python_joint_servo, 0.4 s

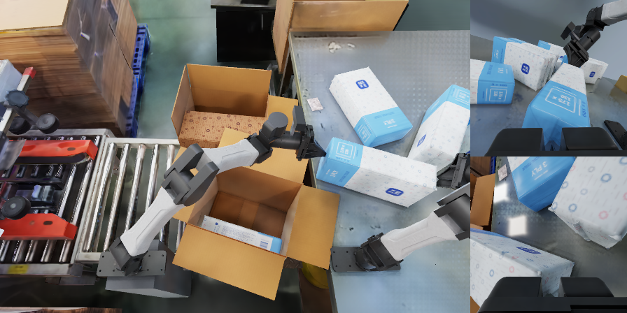R joints -63 99 81 -77 -39 -55, 191 -552 452, 52 35 -77, -4 -90 -44, 0. L joints -52 145 110 31 44 -15, 304 -244 436, -11 -99 -6, -95 8 31, 0. Camera -122 46 1212, 48 -1 -88, -2 -100 0
right.servo_j([-1.100, 1.735, 1.408, -1.346, -0.678, -0.962])
right.gripper.move(0.000)
left.servo_j([-0.905, 2.536, 1.924, 0.535, 0.770, -0.263])
left.gripper.move(0.000)

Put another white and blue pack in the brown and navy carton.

right.servo_j([-1.097, 1.730, 1.405, -1.345, -0.677, -0.959])
left.servo_j([-0.909, 2.531, 1.921, 0.532, 0.767, -0.263])
